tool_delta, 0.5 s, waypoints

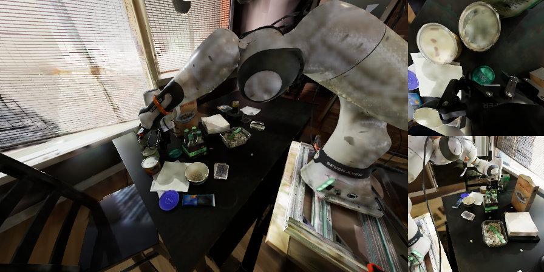R -241 488 545, 1 100 -1, -6 1 100, 88. Camera 541, -2 59 80, 100 4 0

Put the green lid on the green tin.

R500501531500500500499
